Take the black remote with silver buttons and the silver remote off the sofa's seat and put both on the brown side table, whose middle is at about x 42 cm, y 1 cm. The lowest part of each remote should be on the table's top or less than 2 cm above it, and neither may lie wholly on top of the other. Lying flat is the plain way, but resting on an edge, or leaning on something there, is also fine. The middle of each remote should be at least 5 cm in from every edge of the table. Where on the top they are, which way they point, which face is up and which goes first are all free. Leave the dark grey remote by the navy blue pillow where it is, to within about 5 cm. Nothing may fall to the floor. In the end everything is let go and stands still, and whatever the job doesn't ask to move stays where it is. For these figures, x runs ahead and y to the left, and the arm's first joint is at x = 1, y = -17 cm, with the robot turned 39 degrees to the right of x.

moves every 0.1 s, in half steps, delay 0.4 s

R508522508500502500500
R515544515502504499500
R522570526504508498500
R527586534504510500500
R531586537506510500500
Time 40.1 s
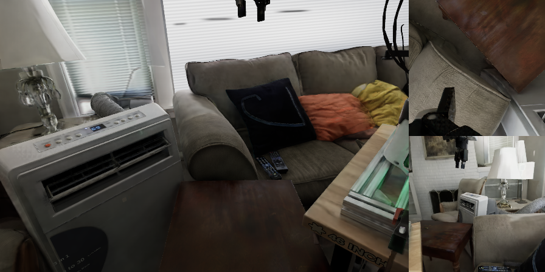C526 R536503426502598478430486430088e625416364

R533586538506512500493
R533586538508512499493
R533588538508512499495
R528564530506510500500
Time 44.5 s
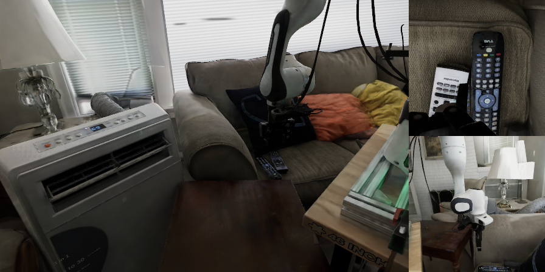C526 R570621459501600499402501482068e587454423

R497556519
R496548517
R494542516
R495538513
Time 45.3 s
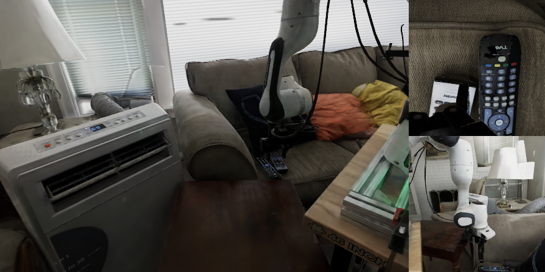C526 R572638461502600499401501483068e585470431

R496524510
R496522510
R495516509
R495510509
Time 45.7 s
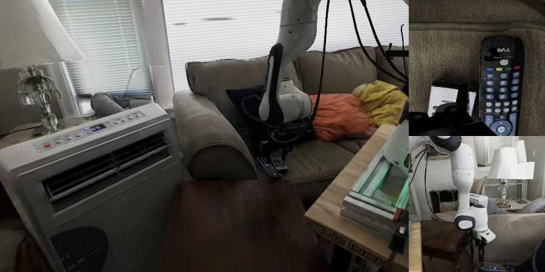C526 R572641462502600499401501483068e585473432

R495506509
R495502509
R495502509
R496502506
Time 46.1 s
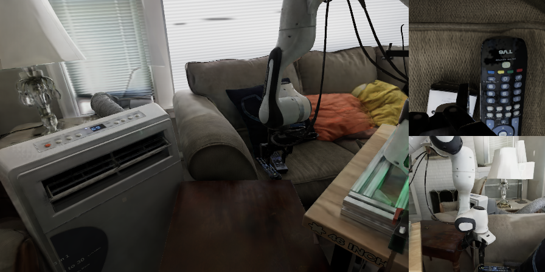C526 R572644462502600499401501483068e585475433

R500502504
hold
hold
hold
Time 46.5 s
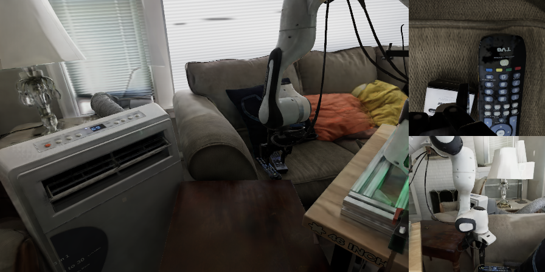C526 R571644463500600499402500482068e585476434

hold
hold
hold
hold
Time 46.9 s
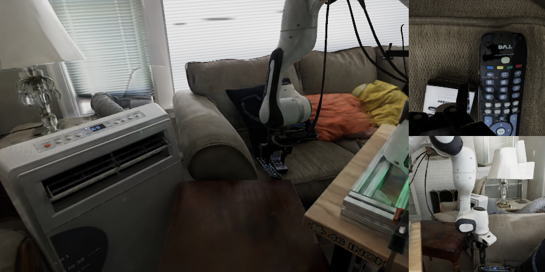C526 R571644463500600499402500482068e586478434

R500524496
R501550493
R501566493
R502576495
R500570500
R497558503
R496544506
R496534506
R496524506
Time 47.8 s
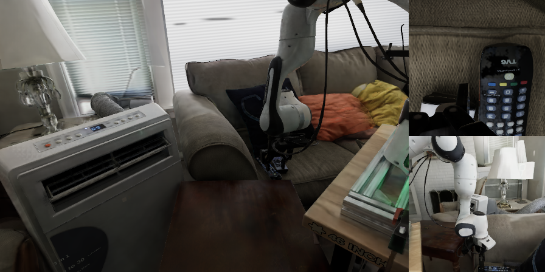C526 R572653461500600499402500482068e585484436

R498520505
R497512503500500500460
R499508503500500500460
R499504503500500500460
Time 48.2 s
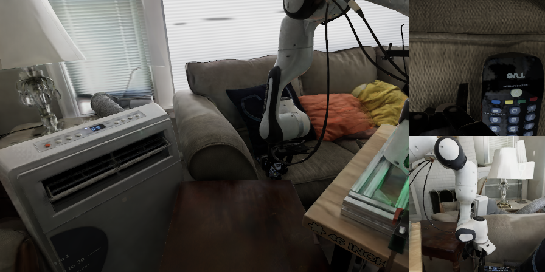C526 R572659461500600499402500482068e585490436

R499502503500500500460
R500500500500500500460
R500500500500500500460
R500500500500500500460
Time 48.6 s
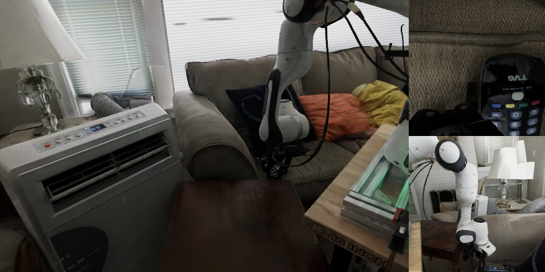C526 R571660462500600499402500482049e585492436

R500500500
hold
hold
hold
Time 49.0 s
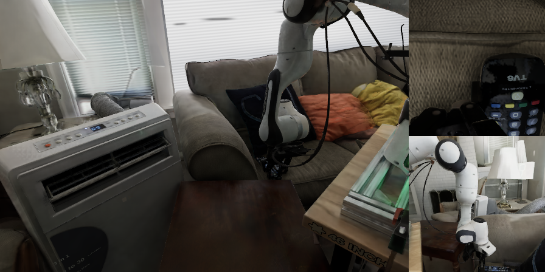C526 R571660462500600499402500481049e585491436

R500486500
R500472500
R498444496
R500416494
R500380485
R501352476
R502336462
R502330454
R507366454
R509378449496502495490
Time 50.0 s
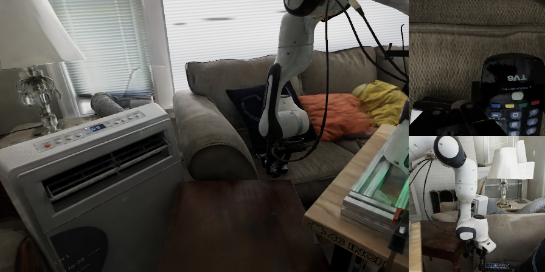C526 R570652463499600500402499481049e585483435

R509386444496504495490
R507394445496506495490
R508396447494506496490
R509418459494508496490
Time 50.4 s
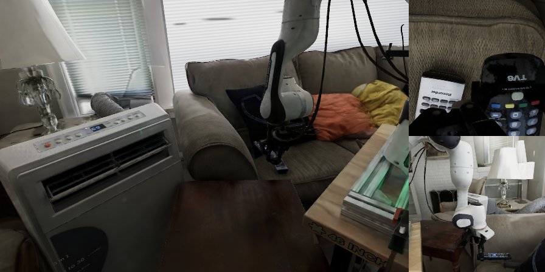C526 R569636461498600502402499479049e586469431

R511440469494508496490
R512458477496508495490
R511470480496508495490
R510476483497508497490
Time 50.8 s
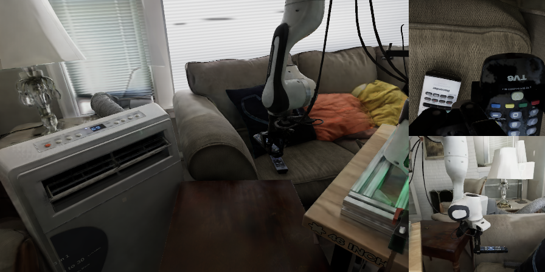C526 R569625456498600502402499478049e587458426

R509478485497508497490
R506478489497506497490
R503482492
R501488497
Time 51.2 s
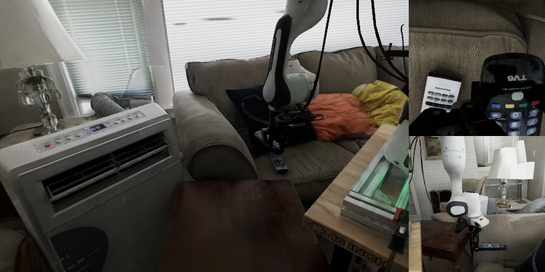C526 R569621454499600501402499479049e587453423

R499494498
R502502499
R503506501
R501506502
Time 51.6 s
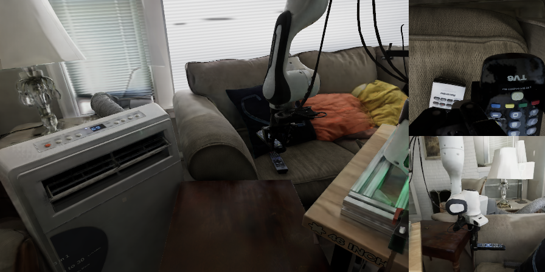C526 R570618452500600499402500481049e587451422

R499506503
R499506503
R499506503
R499506503
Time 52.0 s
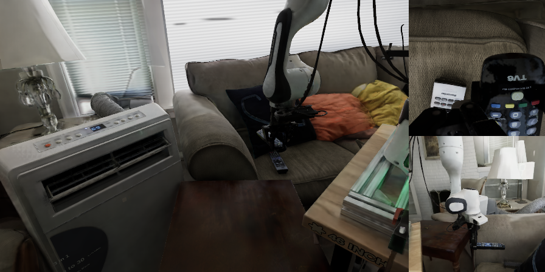C526 R570618452500600499402500481049e587450421

R499506503
R499506503
R499506503
R497506503
R498504505
R498504505
R499502503
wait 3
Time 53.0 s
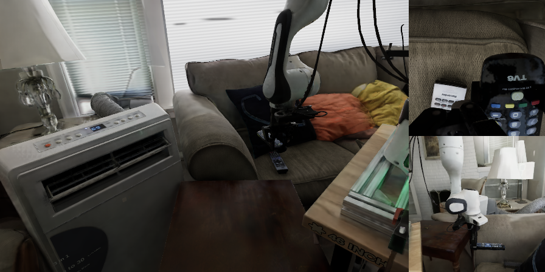C526 R570618452501600499402500481049e587451421

hold
R495490478503500501490
R489482455503502501490
R482474427503504501490
R478466407503508501490
R477458403503510501490
R473454401504512500490
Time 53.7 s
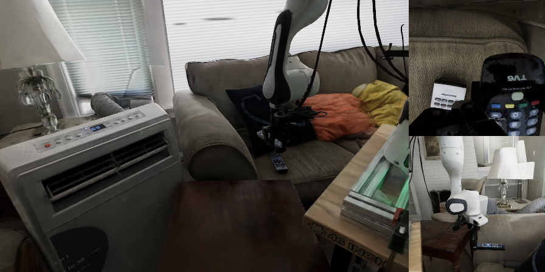C526 R570619451500600499402500481049e586451421

R473454401505512502490
R473454401505512502490
R483462423504510500490
R482464425504512500490
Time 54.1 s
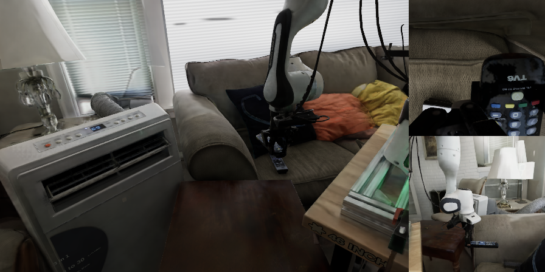C526 R566617439499600499401499484049e584449417

R477466425504514500490
R469466416505514502490
R477470429504512500490
R474472428505510502490
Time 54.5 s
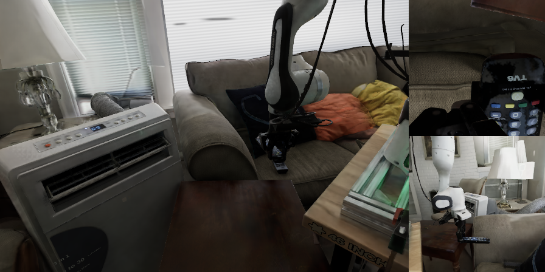C526 R562614428499600500401499487049e580447412

R472474427505512502490
R466474419505514502490
R475476435504512500490
R470478430504510500490
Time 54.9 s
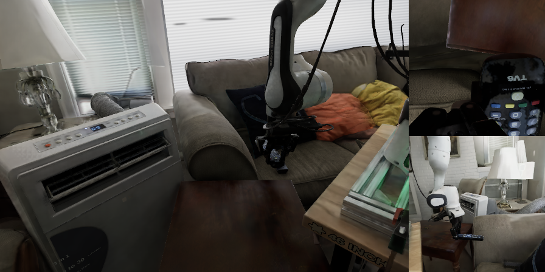C526 R556612416498600501400498492049e576445405

R466478430505512502490
R460480421505512502490
R467480438503510503490
R460484436503510503490
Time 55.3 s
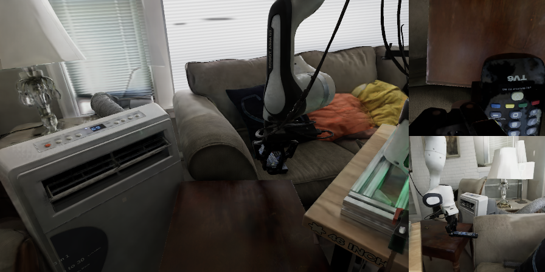C526 R551612406498600502400498496049e571445398

R456486436503510503490
R449488430505512502490
R458490442503510503490
R456496436503508501490
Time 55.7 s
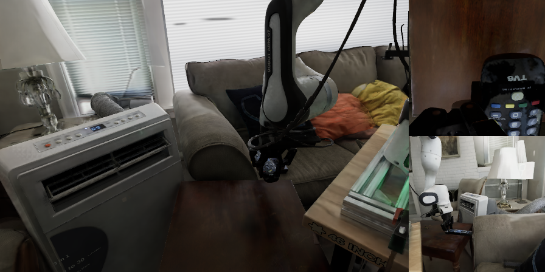C526 R546611395497600502400497499049e567445390

R454502437500508500490
R446508434499508498490
R437514429499506498490
R430520427
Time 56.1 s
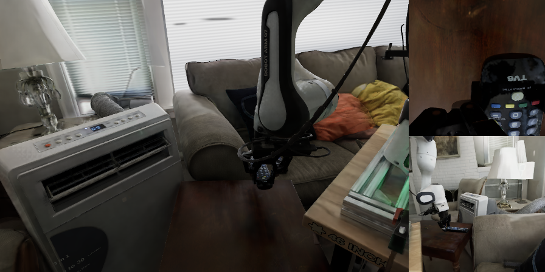C526 R539610387495600504400495502049e564445381

R441522438
R443532448
R445540458
R455550471501506497490
